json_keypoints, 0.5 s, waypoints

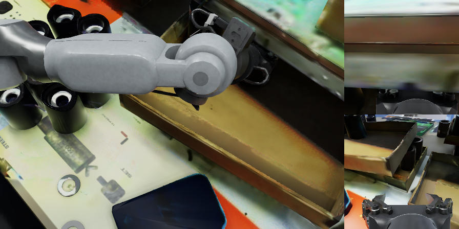R 405 -447 184, 73 31 -61, 37 -93 -3, 89. L 714 -87 259, 85 -8 -52, -9 -100 1, 25. Camera 199 -221 816, 39 31 -87, 63 -78 0
{"right": {"points": [317.6, -484.9, 257.5, 384.5, -396.5, 186.2, 425.4, -497.9, 182.7]}, "left": {"points": [611.8, -78.3, 321.4, 712.1, -109.9, 259.4, 716.0, -65.1, 259.1]}}

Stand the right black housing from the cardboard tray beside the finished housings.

{"left": {"points": [601.1, -76.8, 326.6, 702.7, -95.5, 264.7, 704.4, -75.6, 264.7]}}
